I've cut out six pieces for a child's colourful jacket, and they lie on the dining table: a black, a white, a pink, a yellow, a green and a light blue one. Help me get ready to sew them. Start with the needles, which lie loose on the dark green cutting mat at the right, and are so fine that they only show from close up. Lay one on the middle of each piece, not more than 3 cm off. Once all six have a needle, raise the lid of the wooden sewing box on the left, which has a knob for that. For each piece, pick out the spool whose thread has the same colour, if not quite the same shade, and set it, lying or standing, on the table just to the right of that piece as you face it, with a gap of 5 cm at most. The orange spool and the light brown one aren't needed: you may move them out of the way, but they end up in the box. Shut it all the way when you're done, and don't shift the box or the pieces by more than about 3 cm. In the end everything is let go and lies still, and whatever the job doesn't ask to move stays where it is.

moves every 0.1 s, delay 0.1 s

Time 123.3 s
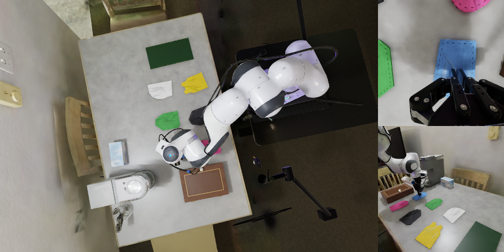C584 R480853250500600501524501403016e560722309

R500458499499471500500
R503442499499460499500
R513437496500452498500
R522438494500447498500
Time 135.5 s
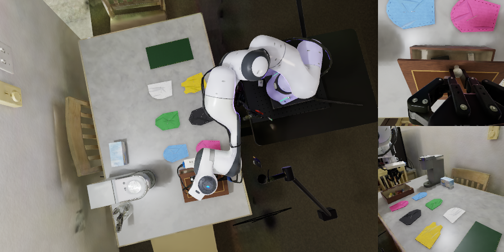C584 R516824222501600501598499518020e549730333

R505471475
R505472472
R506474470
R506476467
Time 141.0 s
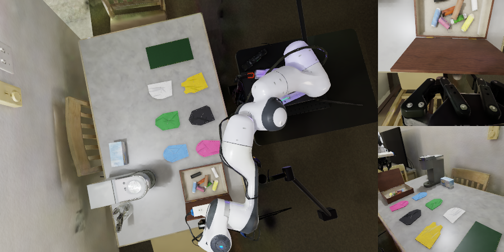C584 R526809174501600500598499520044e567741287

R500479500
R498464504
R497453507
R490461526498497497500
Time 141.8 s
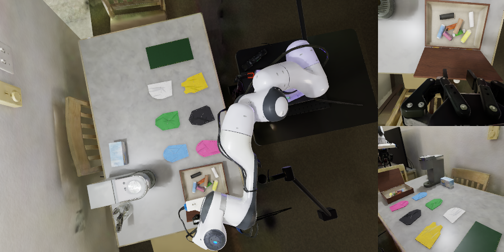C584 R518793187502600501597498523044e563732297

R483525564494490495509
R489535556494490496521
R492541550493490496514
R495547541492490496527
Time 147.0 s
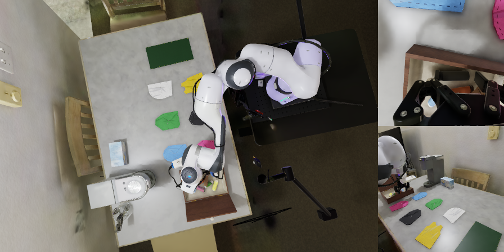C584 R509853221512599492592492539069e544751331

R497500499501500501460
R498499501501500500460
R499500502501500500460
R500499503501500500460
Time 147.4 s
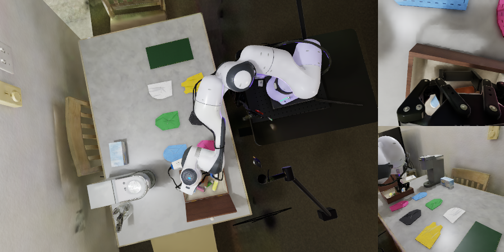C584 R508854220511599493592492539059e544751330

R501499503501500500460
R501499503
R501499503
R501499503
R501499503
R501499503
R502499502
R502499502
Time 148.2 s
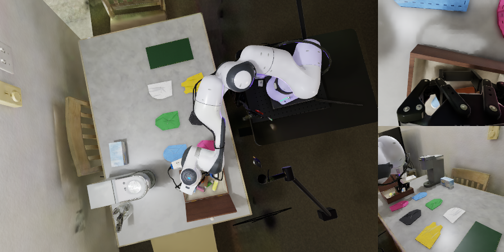C584 R508854220511599493592493538059e544751330

R503499501
R503499501
R503499501
R502499500
hold
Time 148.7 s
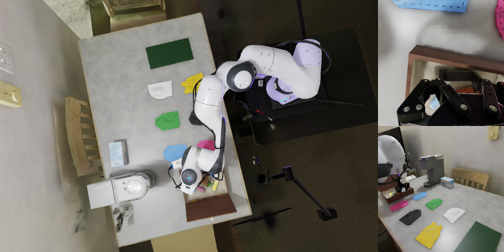C584 R508854220511599494592492538059e544750330

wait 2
R499490501
R497480501
R496462503
R495447505
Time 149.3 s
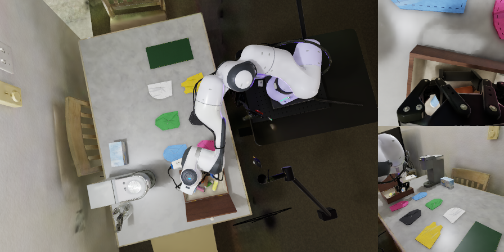C584 R508852221511599494592492538059e544749330

R496450527
R498460549
R501477570500498500490
R505490581500498500490
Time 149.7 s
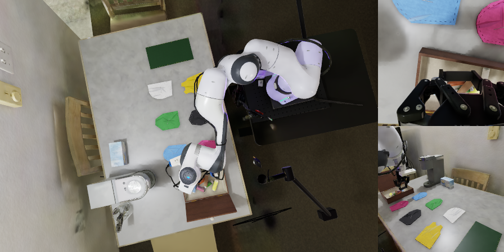C584 R506838227510599496593492537059e546741336

R508495583
R509495580499497500490
R508493575498497502490
R506491572498496503490
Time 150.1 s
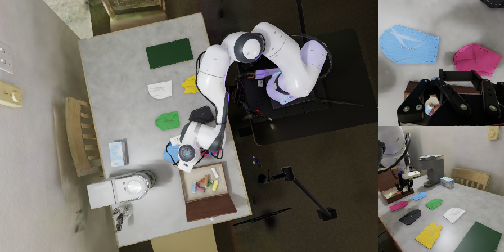C584 R507839253513599500593488535059e549735355

R504490570498496504490
R502489570497495505490
R500489569497495506490
R499488569497495506490
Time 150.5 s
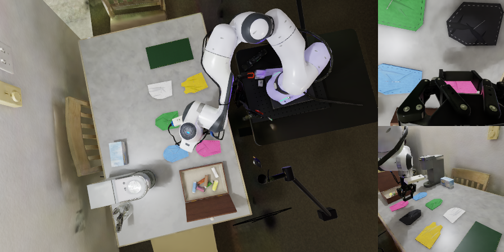C584 R510839278514599502593486534059e556730372

R499488568497496506490
R498487567497495507490
R496489567497495507490
R495490566498495507490
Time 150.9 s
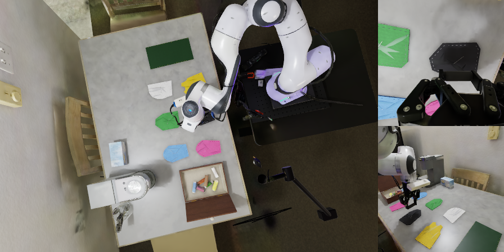C584 R512840302514599504593485533059e567726387

R493505556497495507490
R492519544497495507490
R490530522496495507490
R489536504496495506490
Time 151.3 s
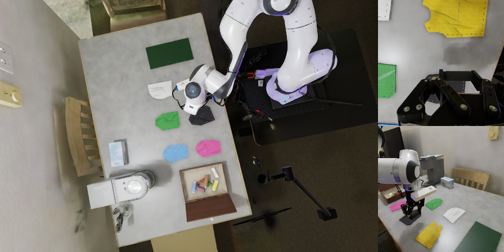C584 R514845322513599506593486533059e577724396

R486528491495495506490
R484521484495495506490
R481510480495496506490
R480503481495497506490
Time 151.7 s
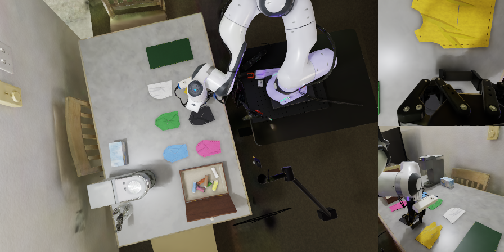C584 R516854326513599507593486535059e576726397

R479501481494497506490
R480501481494497506490
R480501481494498505490
R480501481494498505490
R480501481494498505490
R480501481494498505490
R480501481494498505514
R480501481494498505514
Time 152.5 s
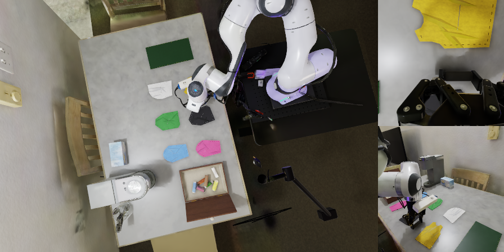C584 R516854326512599508593486535059e576727397

R480501481494498505514
R480500481494498505509
R484499484495498504500
R489499489496499503500
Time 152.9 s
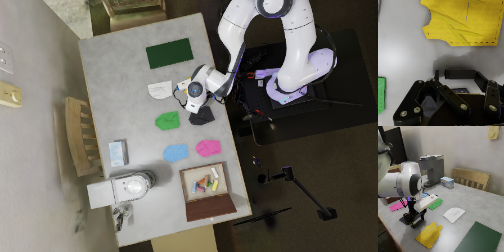C584 R513855324509599505593489536074e575728397

R494498494
R498498498
R500497501
R501496502
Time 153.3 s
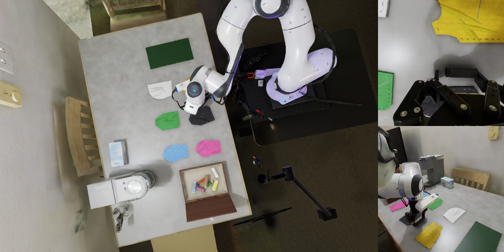C584 R510856321508600502593492537074e574731397

R501496502
R502485503
R502475503
R505458498
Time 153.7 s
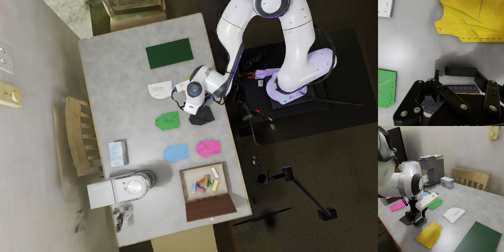C584 R509854320506600501593494537074e575730398

R511445493
R518449474503498497494
R523459458503497497494
R526478444503497497491
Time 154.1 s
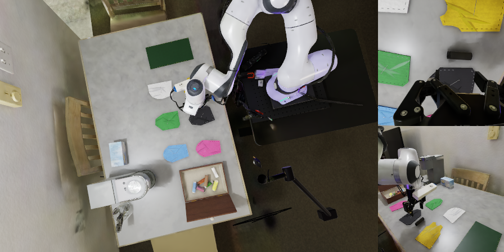C584 R509840314506600497593496537070e577727398

R527492435503498497495
R525500431504499497490
R523501429503499497495
R519502429502500497491
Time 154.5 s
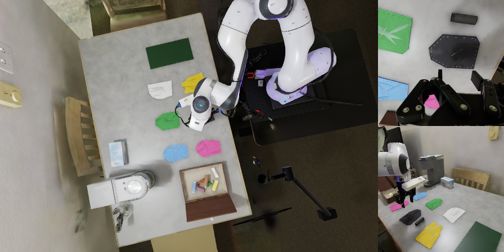C584 R517835293507600496591495540060e570725390

R516503429502500497500
R515504429501501497490
R515505427500501497495
R515506425499501497491
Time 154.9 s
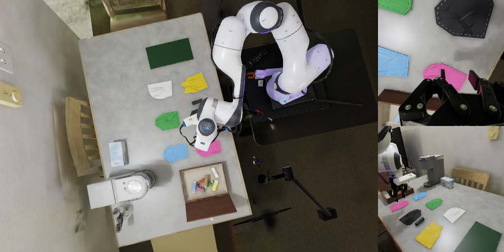C584 R523835271507600496590495542050e560726376

R515506424499501496500
R516507423499501496490
R516507422499501496495
R514508429499501497491
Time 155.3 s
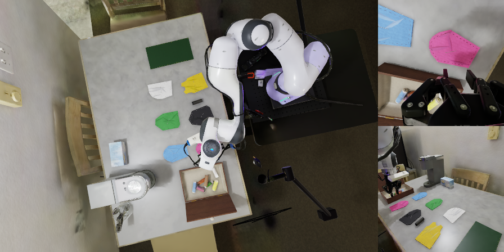C584 R529834245509599494590495544038e552730359

R513508436500501497500
R509509452500502497495
R506510464501502497500
R503510481502502497500
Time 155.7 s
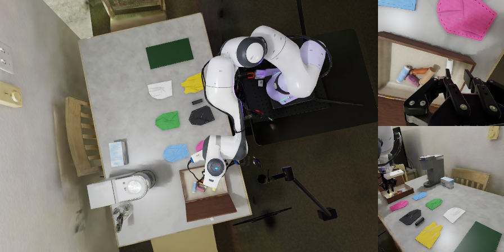C584 R532835229509599492589496545034e548733347

R501509492502502497500
R500507498502502497500
R501506501503502498500
R502505502503501498500
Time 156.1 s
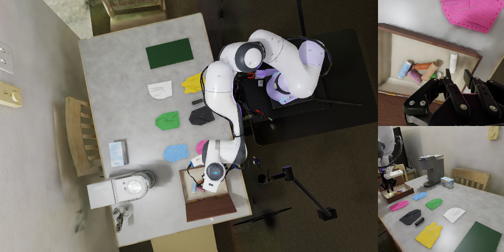C584 R532836225510599491590495544034e547735343

R503505502503501498500
R502505502503501499500
R501503501
hold
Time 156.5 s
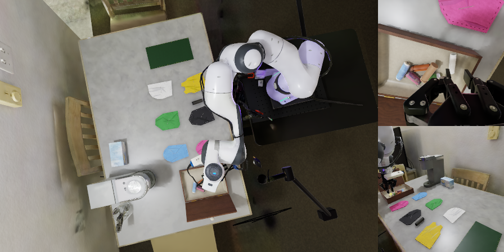C584 R533837225512599492590493543034e547736342

hold
R499499502
R499499503
R499499503
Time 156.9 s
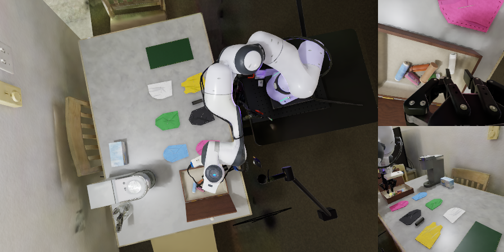C584 R533838225512599493590492543034e547736341

R499499502
R499499502
R499499502
R499499502
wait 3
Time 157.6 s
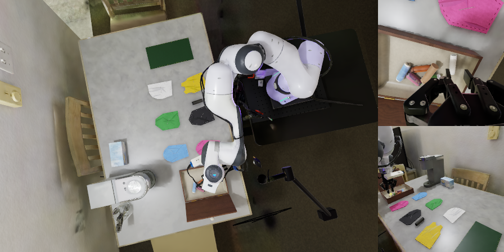C584 R532837225511599493590493543034e547735341

R502500501
R502500501
R502500501
hold
hold
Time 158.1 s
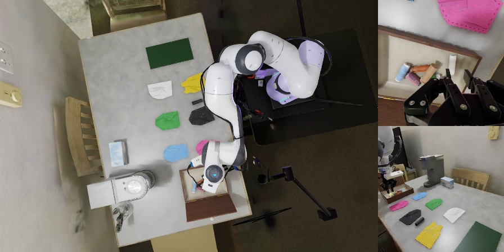C584 R533837225511599494590493543034e547735341

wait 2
R500507501499500501500
R500513501499499502500
R500521501498499504500
R499526499497498505500
R500527497497498505495
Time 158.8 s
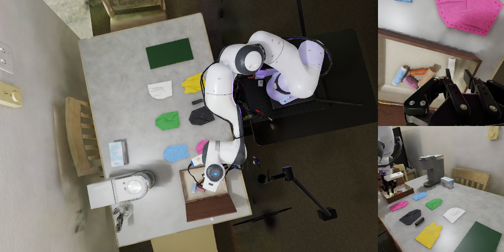C584 R533841227510599494590493543034e547735341

R500527495497498504495
R501524492497499503500
R502522489497499502500
R502518487497499502500
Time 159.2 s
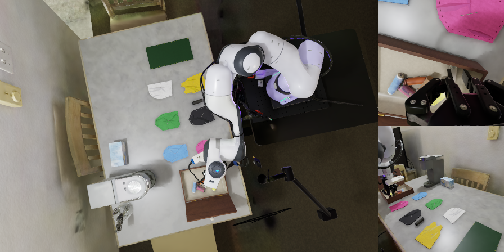C584 R533848229507600494590496544028e547736341

R503516486497499501500
R503514485497499501500
R503512485497499500500
R502510485497500500500
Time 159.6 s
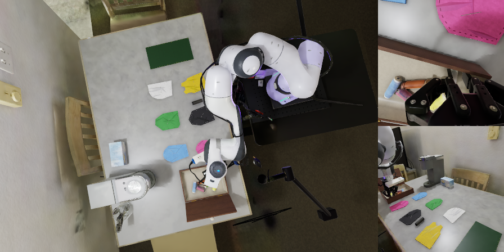C584 R533851229506600495590497544028e546737340

R502509485497500500500
R501508485496500500500
R501507485496499500500
R501507485496499500493
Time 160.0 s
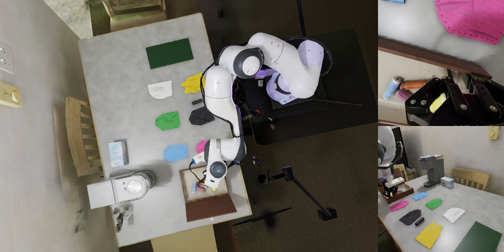C584 R533851229505600494590498544028e546737340

R502507487497500499493
R502506490498500499474
R500503494499500499479
R499501498500500500482
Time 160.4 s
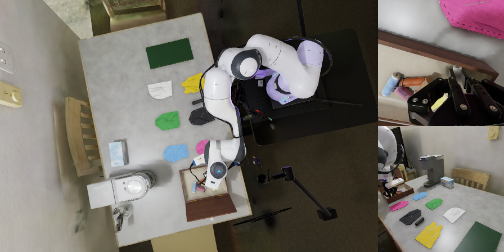C584 R534853226506600492589499545017e545740339

R499499499500500500485
R499499499500500500485
R499499500500500500485
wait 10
R500489501
R499479502
R499461504
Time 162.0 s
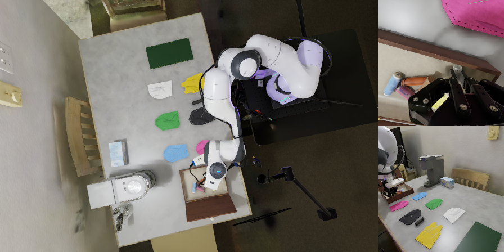C584 R533852225506599491590499544016e545740339

R499447509
R492444526502504499490
R486446542504508500490
R478464563505514500490
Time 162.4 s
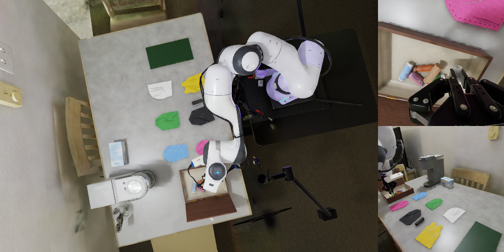C584 R531840223506599488591499541016e546737343

R473480576506520500490
R471493583506524500490
R473497584506526500490
R474497580504527500490
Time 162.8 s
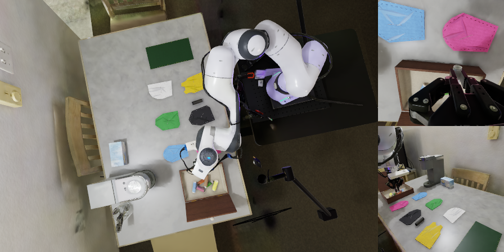C584 R519834241504599490597499523016e550731356

R474496577504527500490
R474496576503527500490
R473496575504528500490
R473497575503528500490
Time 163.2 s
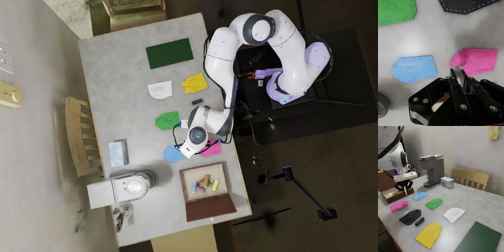C584 R506834265502600491600498492016e556728370

R473498574503528501490
R473498574503528501490
R473498574503528500490
R472498573503528500490
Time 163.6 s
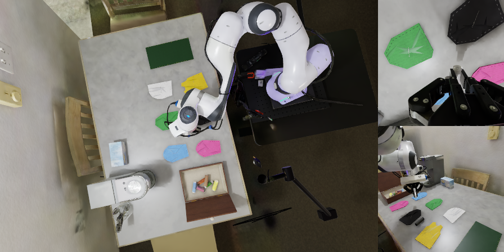C584 R495834283499600492595498468016e561726379

R470497573503528500490
R468497572503528501490
R468497571503528501490
R468497571502528501490
